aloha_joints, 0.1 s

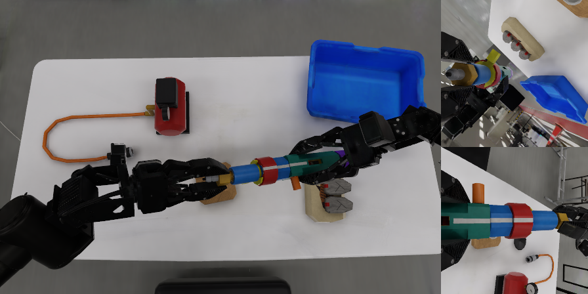R joints 68 -147 -7 -75 -87 -50 53, 438 -163 201, -16 78 -61, 98 20 0, 46. L joints -34 57 -50 -113 -174 16 33, 403 3 267, 18 -92 -35, 69 -14 71, 31. Camera 302 -1 849, 27 1 -96, 0 -100 -1
[-0.590, 0.996, -0.869, -1.971, -3.041, 0.284, 0.581, 0.30, 1.192, -2.565, -0.122, -1.317, -1.516, -0.879, 0.924, 0.44]

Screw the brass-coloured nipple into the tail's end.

[-0.592, 0.997, -0.869, -1.974, -3.038, 0.282, 0.582, 0.43, 1.192, -2.565, -0.124, -1.316, -1.517, -0.879, 0.922, 0.34]
